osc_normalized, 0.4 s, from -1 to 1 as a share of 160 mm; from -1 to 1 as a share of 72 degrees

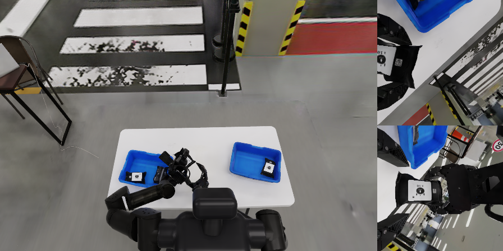R 439 87 165, 87 49 -1, 44 -75 50, 95. L 511 140 192, 80 -3 -59, 42 -68 60, 74. Camera -151 48 1451, 57 3 -82, 2 -100 -3

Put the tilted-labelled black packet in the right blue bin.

[0.040, 0.026, -0.002, 0.016, 0.002, -0.027, -0.83, 0.001, -0.003, 0.002, -0.001, -0.002, -0.001, 0.34]
